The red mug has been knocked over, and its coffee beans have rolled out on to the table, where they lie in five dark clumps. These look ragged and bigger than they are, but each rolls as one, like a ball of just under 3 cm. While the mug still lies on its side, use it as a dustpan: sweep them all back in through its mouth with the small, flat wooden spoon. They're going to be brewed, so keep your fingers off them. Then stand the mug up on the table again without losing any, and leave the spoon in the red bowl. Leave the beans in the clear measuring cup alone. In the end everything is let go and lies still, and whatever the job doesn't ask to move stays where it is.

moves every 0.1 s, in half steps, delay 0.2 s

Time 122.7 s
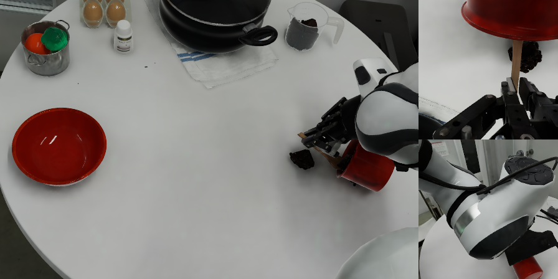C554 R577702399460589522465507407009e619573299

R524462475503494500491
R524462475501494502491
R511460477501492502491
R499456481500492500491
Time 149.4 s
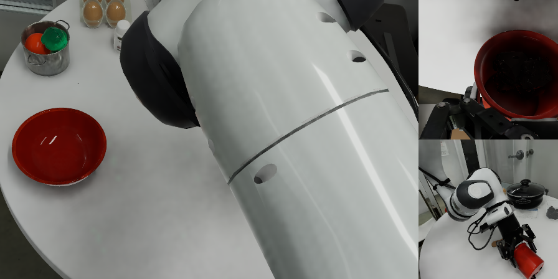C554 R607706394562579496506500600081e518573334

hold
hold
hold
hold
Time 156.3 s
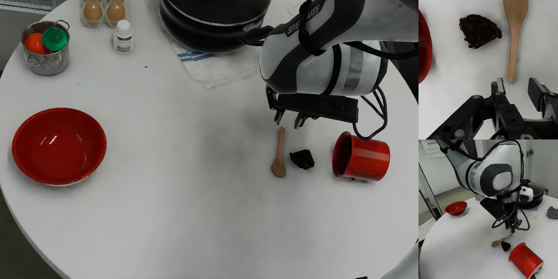C554 R569707411500600499401500516031e568556335

R502532506502504499500
R501530509
R503534510
R502536513
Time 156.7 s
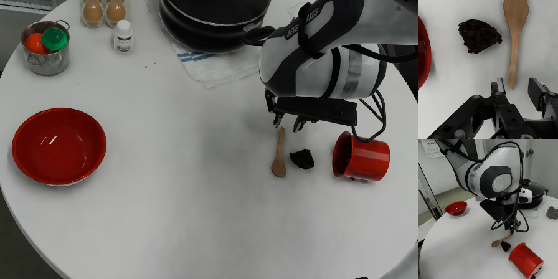C554 R569709410500600498401500516031e568557336

R505534516504504499500
R504536519504504499500
R505538521504504499500
R505536521506504498500
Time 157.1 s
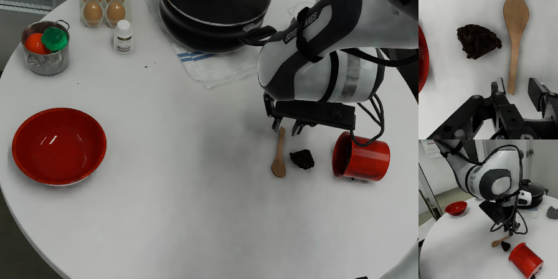C554 R569711409500600497401500516031e568558336

R504536519506504498500
R504534519506504498500
R504534519506504498500
R505532521505504496500
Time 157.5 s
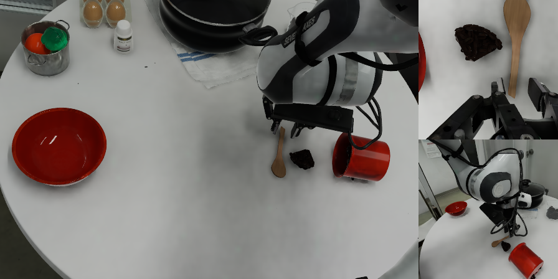C554 R569713409499600498401500516031e568560336

R507532520505504496500
R507532520505504496500
R506532518
R504532519
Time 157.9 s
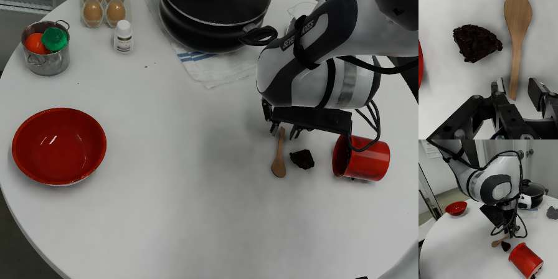C554 R569714409499600498401500516031e569562336

R504532519
R504534519505502496500
R504534519505502496500
R504534519505502496500
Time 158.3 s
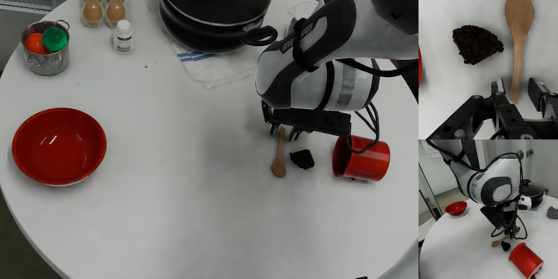C554 R569716409499600497401500517031e569563337

R504530519505502496470
R500500500500500500470
R500500500500500500472
R496502498500500500481
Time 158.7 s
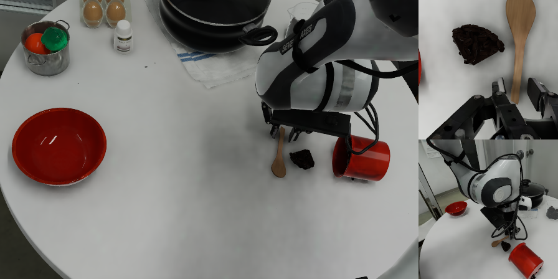C554 R570716410499600498401500517020e569563337

R498502497500500500490
R499502498500500500491
R499502498500500500491
R499498498502500499491
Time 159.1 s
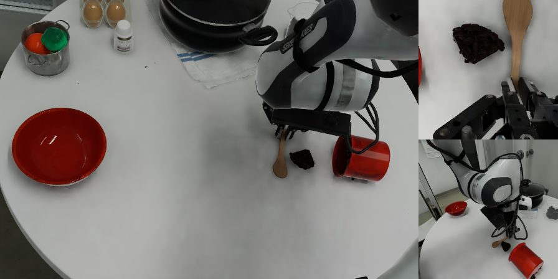C554 R569716409499600498401500517009e569563337

R499494498
R508494501
R518496507502502499491
R533498511502504499491
R544502513502506499491
R552504514502506499491
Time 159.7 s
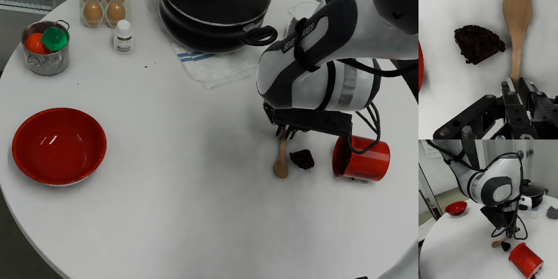C554 R570715409499600498402500517009e570562336

R554504513502506499491
R555506512
R551508509500504500491
R537510510
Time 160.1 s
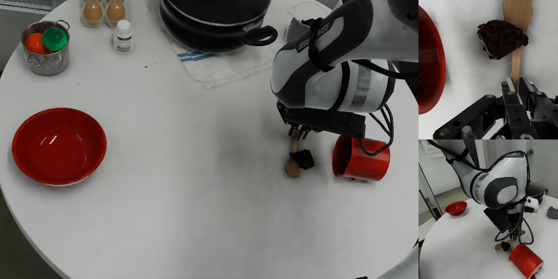C554 R578714410499600499402500521009e573562335

R531512509
R525512511499502498491
R524514512
R521514512
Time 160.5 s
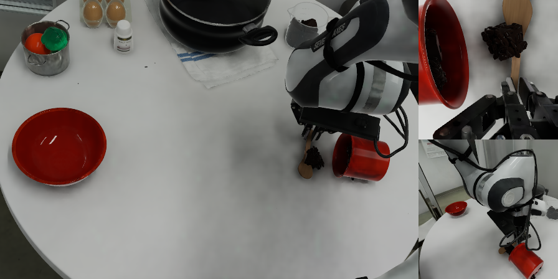C554 R583714409499600499403500523009e575562334

R523516511500502500491
R524518512
R527518513500502500491
R527520513499504498491
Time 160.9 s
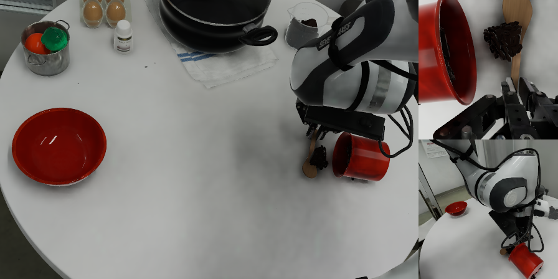C554 R586714409499600499403500525009e576562334

R519520513
R514520512
R510520510
R508520511
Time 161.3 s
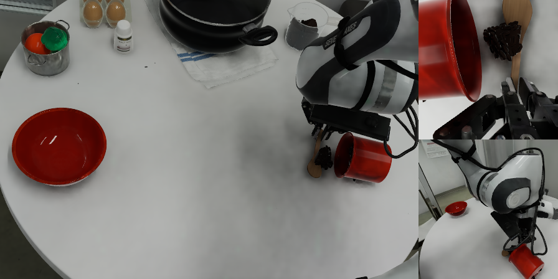C554 R588713410499600499403500526009e577563334

R508520511
R507518510
R506514508
R504508505
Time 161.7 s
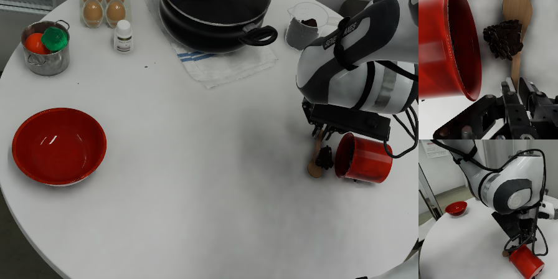C554 R588715410499600498404500527009e577564334

R501500504
hold
hold
hold
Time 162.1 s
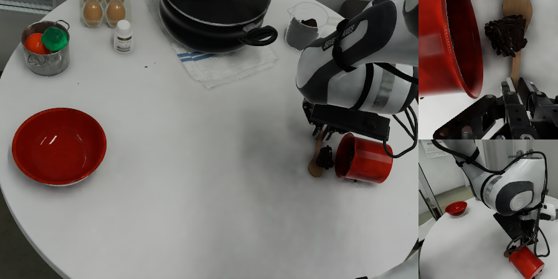C554 R589716411500600498404500526009e577566334

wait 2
R508500504
R517500510
R524498510
R530496508
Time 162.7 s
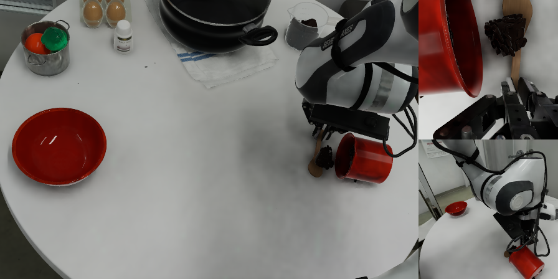C554 R589716412500600498403501526009e577566334

R531488505501494502491
R528478502501490502491
R518478501501482509491
R508476501500474517491
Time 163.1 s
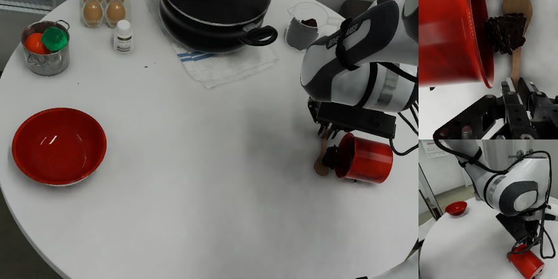C554 R593716412501600499403501524009e578567334

R498478504502466526491
R495480506502462530491
R494482509502458530491
R493484510501456529491
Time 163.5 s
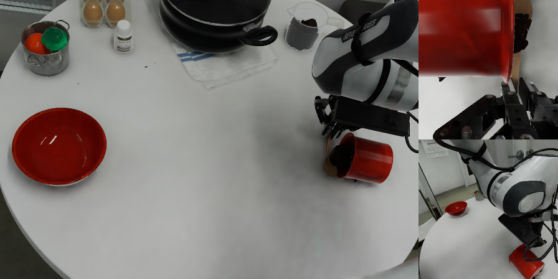C554 R593714412491600497401492508009e584568331

R491484514500458527491
R487482517500460524491
R473462517502488516491
R459442518504516509491
